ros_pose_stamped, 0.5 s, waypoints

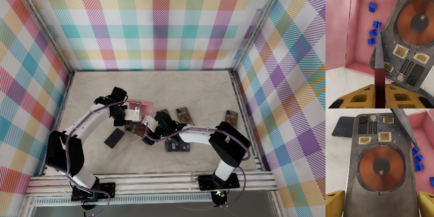R 265 40 79, 28 69 -66, 89 -45 -9, 72. L 324 142 120, 18 -23 -96, -98 3 -20, 9. Camera -123 7 965, 51 -6 -86, -8 -100 2
right_pose: {position: {x: 0.2652, y: 0.0404, z: 0.0785}, orientation: {x: -0.788, y: -0.460, z: -0.325, w: 0.249}}
right_gripper: {position: 0.0724}
left_pose: {position: {x: 0.3239, y: 0.1422, z: 0.1199}, orientation: {x: 0.680, y: -0.718, z: 0.147, w: 0.012}}
left_gripper: {position: 0.0088}

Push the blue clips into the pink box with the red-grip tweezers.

right_pose: {position: {x: 0.2646, y: 0.0383, z: 0.0758}, orientation: {x: -0.788, y: -0.464, z: -0.321, w: 0.247}}
right_gripper: {position: 0.0545}
left_pose: {position: {x: 0.3374, y: 0.1379, z: 0.1193}, orientation: {x: 0.682, y: -0.717, z: 0.147, w: 0.009}}
left_gripper: {position: 0.0000}
